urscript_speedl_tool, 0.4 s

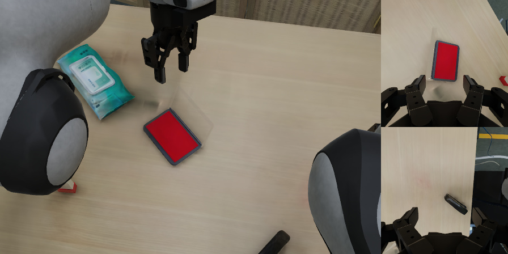R 247 585 178, 2 100 0, -13 0 -99, 80. L -38 739 495, 1 88 -47, -67 -34 -65, 55. Camera 893, 0 90 44, 100 0 0

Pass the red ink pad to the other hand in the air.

speedl(in_tool([0.000, 0.000, 0.000, 0.00, 0.00, 0.00]), a=5) # right
rq_move(0) # right
speedl(in_tool([-0.005, -0.037, 0.003, -0.04, 0.02, 0.06]), a=5) # left
rq_move(80) # left
